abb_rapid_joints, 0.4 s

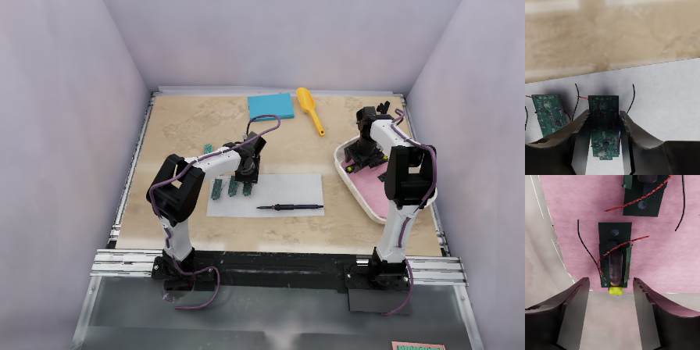R joints 4 120 90 -54 8 63, 400 -270 40, 9 -15 -99, -86 -50 -1, 47. L joints -32 107 68 -32 -9 -26, 324 119 28, 34 -3 -94, -8 -100 0, 28. Camera -163 24 977, 47 4 -88, 5 -100 -2
T_ROB_R: MoveAbsJ [3.6,119.6,89.7,-54.3,8.5,63.2], vmax, fine, tool0;
T_ROB_R: g_MoveTo 46.9;
T_ROB_L: MoveAbsJ [-31.9,107.0,67.7,-31.9,-9.2,-25.9], vmax, fine, tool0;
T_ROB_L: g_MoveTo 28.4;

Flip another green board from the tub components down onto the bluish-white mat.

T_ROB_R: MoveAbsJ [3.7,121.4,89.2,-53.9,9.0,63.7], vmax, fine, tool0;
T_ROB_R: g_MoveTo 47.6;
T_ROB_L: g_MoveTo 10.1;
